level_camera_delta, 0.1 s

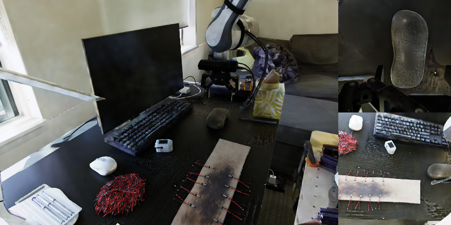R 187 380 888, 0 100 0, -90 0 44, 87. Camera 497, -2 44 90, 100 5 0

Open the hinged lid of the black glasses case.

R499510501501500501501
